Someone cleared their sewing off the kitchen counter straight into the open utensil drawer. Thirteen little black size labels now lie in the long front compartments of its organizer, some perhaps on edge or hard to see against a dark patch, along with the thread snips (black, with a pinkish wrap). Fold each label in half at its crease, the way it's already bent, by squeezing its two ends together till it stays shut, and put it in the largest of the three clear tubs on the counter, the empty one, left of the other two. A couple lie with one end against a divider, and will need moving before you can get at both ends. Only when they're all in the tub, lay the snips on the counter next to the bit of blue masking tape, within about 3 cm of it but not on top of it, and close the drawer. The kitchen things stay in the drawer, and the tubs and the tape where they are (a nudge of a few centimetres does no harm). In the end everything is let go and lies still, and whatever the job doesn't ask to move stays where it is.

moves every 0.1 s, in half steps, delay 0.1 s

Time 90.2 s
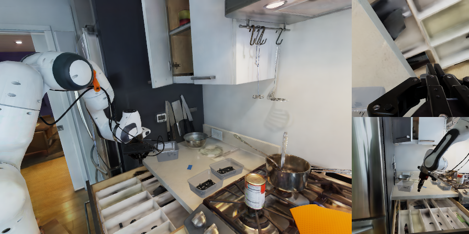C514 R442623486498596529400498500006e415492381

R595464657523562520495
R598478664522558519495
R598502673519550516495
R595520680515542514495
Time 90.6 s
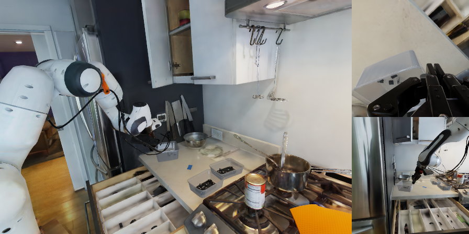C514 R457615506502591541405488530006e420500387

R581554675511528510495
R570578670507518508495
R548596644504510506495
R532602620503504504495
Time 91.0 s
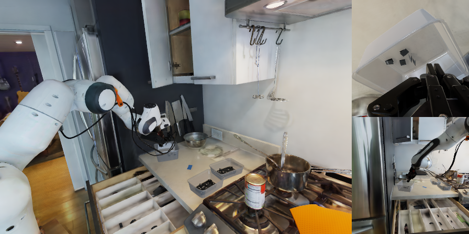C514 R468623526504589545411483541006e423517399

R519584589
R511564568
R507540550
R503526539
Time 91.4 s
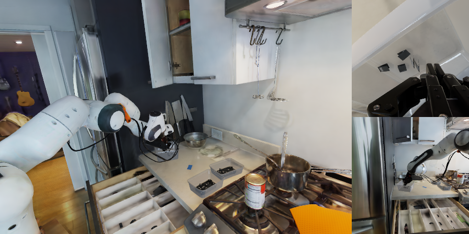C514 R470635535503589546411481542006e425533406

R501512530
R500504522
R498500517
R497500514
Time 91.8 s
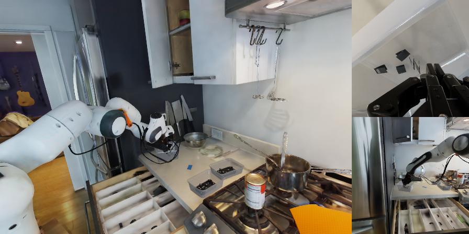C514 R470637537503589546411481542006e425538407

R498498513
R499498511
R502500505
hold
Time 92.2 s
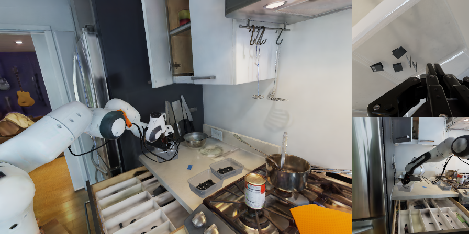C514 R470637539503589546411482541006e424540408

hold
hold
hold
hold
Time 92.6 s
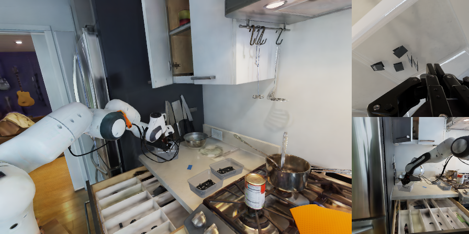C514 R470637539504589546411482542006e424540408

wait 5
R498498499500500500514
R498496499500500500511
R502476492500500500509
R504454487
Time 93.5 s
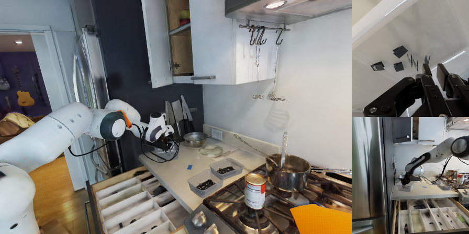C514 R470637539504589546411482542016e424539408

R499420462
R488394434
R458394390495492502500
R430402357491484500500
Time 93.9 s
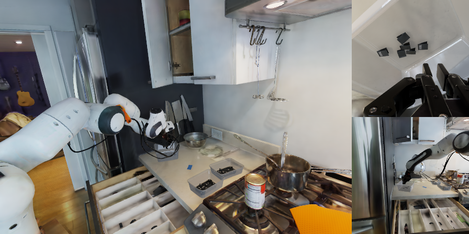C514 R472625536504588547411482542016e424529404

R402438327485468495500
R384470310478454491500
R374504303473442487514
R376524304470432483514
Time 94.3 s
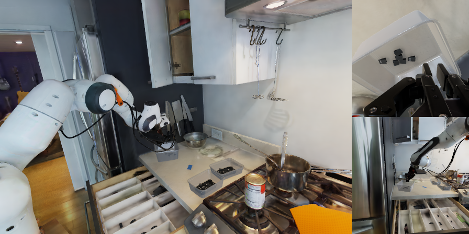C514 R459618517499592539405487527019e422509394

R380544308469426482511
R386554315467422482500
R393566323466420483500
R399572333466420483500
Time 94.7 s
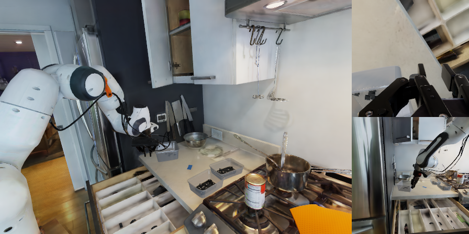C514 R443627493496598521400497492030e418498388

R408582342469426485500
R413590351473430487500
R422602359478442489500
R431610368485452490500
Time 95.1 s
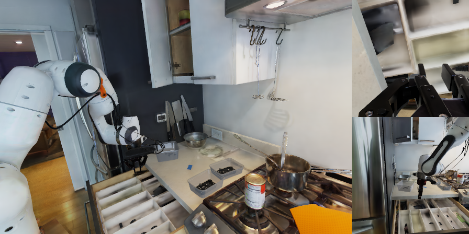C514 R430642472497600504409499459030e416497387

R444626382492468494500
R452638392497480496500
R468642411501490498500
R477642424
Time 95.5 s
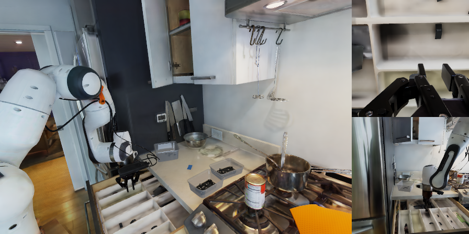C514 R423661455500600498415499447030e414502393

R488620447
R493600463
R498568481
R502546496
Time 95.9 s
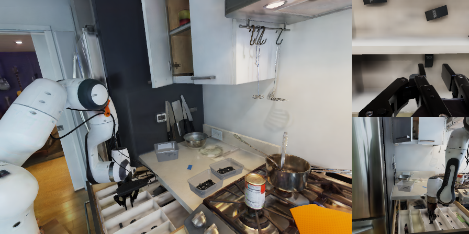C514 R421678446499600498415498447030e415511400

R502526505
R503518508
R501510507
R499506506
